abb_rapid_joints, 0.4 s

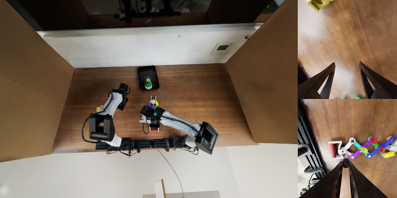R joints 57 91 64 -60 2 -27, 155 -9 109, 5 3 -100, 100 -9 4, 15. L joints -8 99 68 -60 -14 -75, 300 247 90, 0 25 -97, 92 -39 -10, 57. Camera 28 26 910, 37 0 -93, -4 -100 -1
T_ROB_R: MoveAbsJ [56.8,91.3,64.1,-59.9,1.5,-27.1], vmax, fine, tool0;
T_ROB_R: g_MoveTo 14.9;
T_ROB_L: MoveAbsJ [-8.1,99.0,67.7,-59.9,-14.1,-74.6], vmax, fine, tool0;
T_ROB_L: g_MoveTo 56.9;

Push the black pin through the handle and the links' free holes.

T_ROB_R: MoveAbsJ [57.2,93.4,60.7,-57.4,-0.3,-30.5], vmax, fine, tool0;
T_ROB_R: g_MoveTo 0.0;
T_ROB_L: MoveAbsJ [-9.0,100.8,62.0,-55.0,-35.8,-87.5], vmax, fine, tool0;
T_ROB_L: g_MoveTo 80.1;
